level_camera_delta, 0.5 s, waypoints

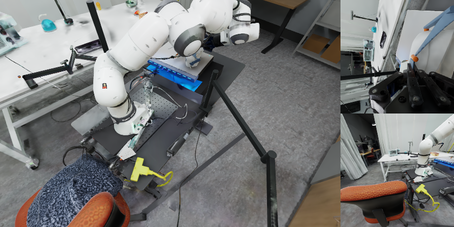R 175 555 956, -82 44 37, 47 88 -2, 5. Camera 810, 0 80 60, 100 -1 0

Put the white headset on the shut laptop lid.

R491503513504502504498
